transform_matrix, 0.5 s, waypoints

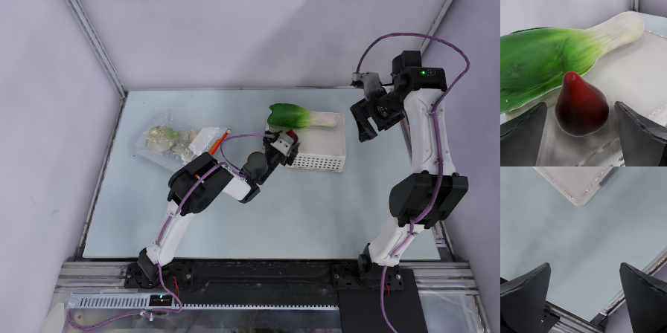R 356 -310 248, 33 24 -91, 58 -81 -1, 69. L 427 -95 110, 79 -60 11, -58 -80 -17, 67. Camera -171 9 958, 50 3 -86, 1 -100 -3
right matrix: 0.743 0.583 0.327 0.356 0.530 -0.812 0.244 -0.310 0.408 -0.008 -0.913 0.248; gripper: 0.069
left matrix: -0.192 -0.582 0.790 0.427 -0.068 -0.795 -0.602 -0.095 0.979 -0.170 0.113 0.110; gripper: 0.067

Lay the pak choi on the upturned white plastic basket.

right matrix: 0.744 0.583 0.327 0.355 0.529 -0.813 0.244 -0.310 0.408 -0.008 -0.913 0.248
left matrix: -0.139 -0.586 0.798 0.382 -0.079 -0.797 -0.599 -0.057 0.987 -0.147 0.064 0.123; gripper: 0.072
